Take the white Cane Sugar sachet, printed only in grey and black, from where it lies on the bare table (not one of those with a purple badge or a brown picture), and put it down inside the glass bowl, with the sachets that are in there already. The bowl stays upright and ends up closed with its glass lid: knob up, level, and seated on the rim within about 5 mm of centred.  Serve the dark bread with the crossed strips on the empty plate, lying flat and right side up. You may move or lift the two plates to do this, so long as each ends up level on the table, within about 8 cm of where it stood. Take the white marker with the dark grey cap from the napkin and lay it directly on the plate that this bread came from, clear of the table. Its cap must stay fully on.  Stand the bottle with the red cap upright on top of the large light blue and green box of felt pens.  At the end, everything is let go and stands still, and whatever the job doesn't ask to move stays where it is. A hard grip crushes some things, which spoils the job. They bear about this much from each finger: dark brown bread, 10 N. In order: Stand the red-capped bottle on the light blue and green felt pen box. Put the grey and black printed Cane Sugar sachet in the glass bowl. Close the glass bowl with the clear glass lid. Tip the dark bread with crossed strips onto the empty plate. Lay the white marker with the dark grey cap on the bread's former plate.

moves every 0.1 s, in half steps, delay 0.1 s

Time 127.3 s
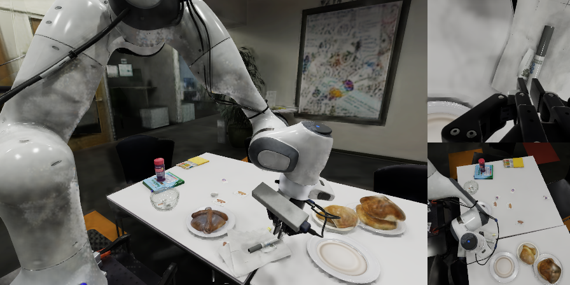C517 R543618382487597519442478579013e465474368

R501494498
R500494500
R499496502
R499498504
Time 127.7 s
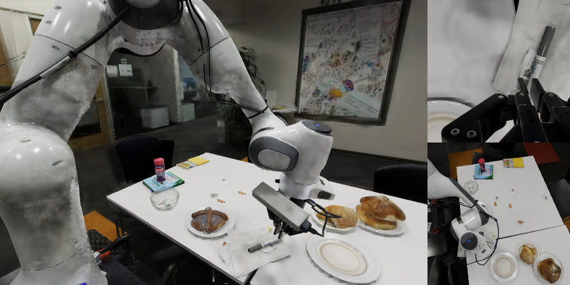C517 R544618381488598518442479579013e464474368

hold
hold
hold
hold
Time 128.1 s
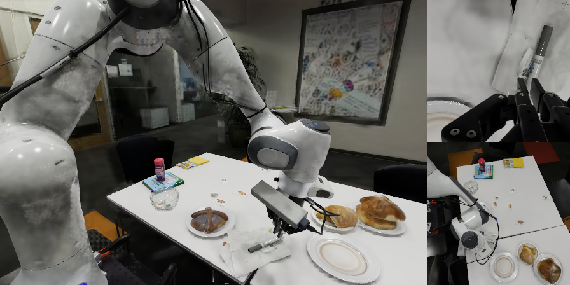C517 R543617382488598517443479580013e464474369

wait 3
R492524504502502501500
R487548508504502501500
R481572513506504502500
R482592517506504502500
R492590512
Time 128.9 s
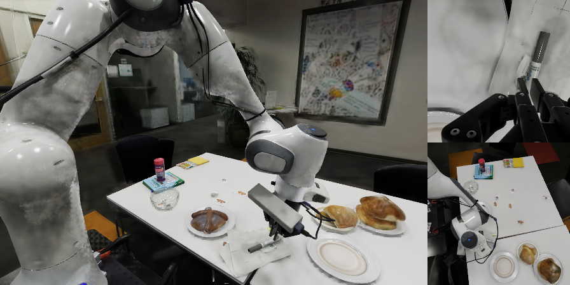C517 R540621383486597518445477580013e465475370

R502582507
R511566504
R520552505506500496500
R523544506506500496500
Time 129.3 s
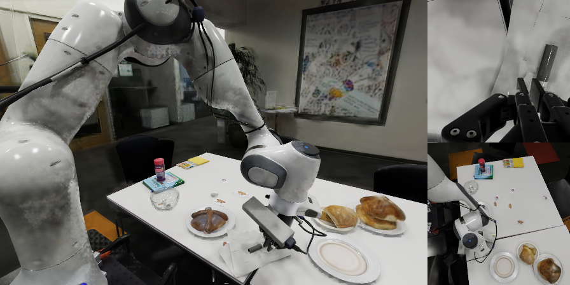C517 R537631383484597518446477581013e468480372

R523540508506500496500
R521540507506500496500
R518542508504500495500
R519544506504500495500
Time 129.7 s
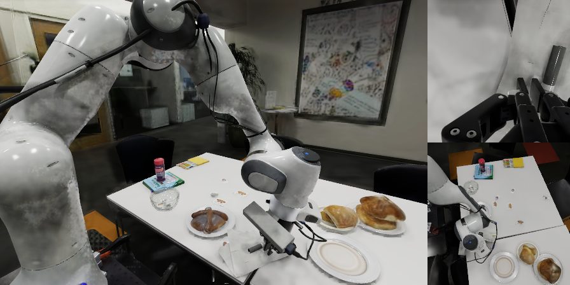C517 R537634383484597518446476581013e470482372

R517544506504500495500
R517544506506498496500
R515550505
R515550505
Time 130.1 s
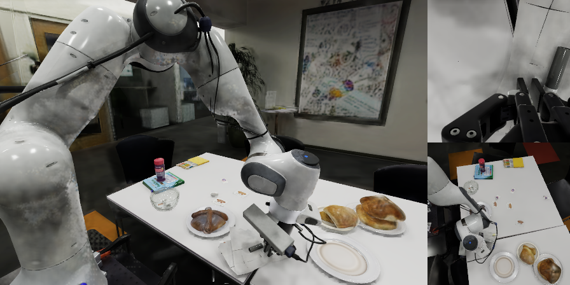C517 R537636383485597519446476581013e471483373

R513550505
R511550506
R510550508501500498506
R510548508501500498506
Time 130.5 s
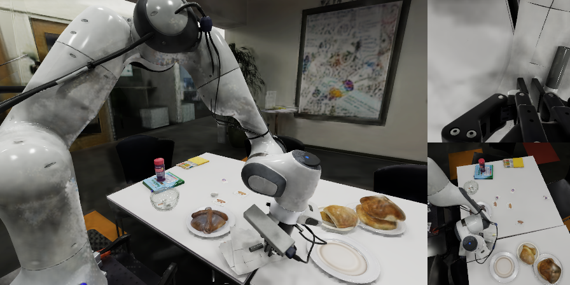C517 R538636383485597520446475581013e471483372

R508548507501500498508
R507550504
R506550506499500497505
R504550506
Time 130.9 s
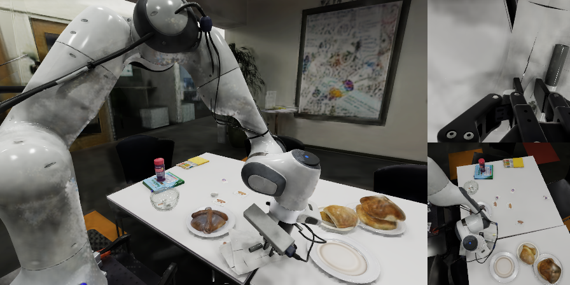C517 R538635384485597520446475580022e471483372

R504550506499500497505
R502550507
R502550507499500497506
R499550508
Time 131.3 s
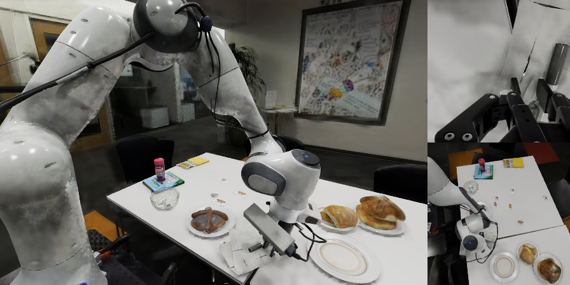C517 R538635384486597520446475580027e471483372

R499550508
R499550508
R497550508
R497550508
